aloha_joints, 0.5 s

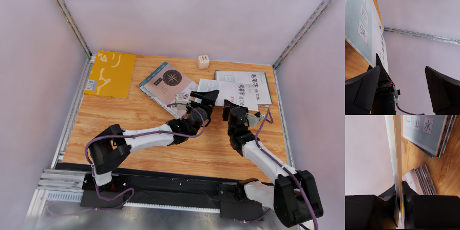R joints 20 75 32 18 28 96, 386 -224 162, 91 -18 -38, -39 -5 -92, 5. L joints -60 109 73 22 -39 -103, 354 -140 238, 92 -33 -20, 21 1 98, 77. Camera -42 17 921, 41 1 -91, 7 -100 2
[-1.042, 1.906, 1.280, 0.393, -0.678, -1.793, 0.92, 0.341, 1.310, 0.561, 0.309, 0.486, 1.673, 0.06]

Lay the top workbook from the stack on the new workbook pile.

[-1.044, 1.909, 1.268, 0.367, -0.670, -1.794, 0.93, 0.374, 1.282, 0.597, 0.342, 0.530, 1.680, 0.00]
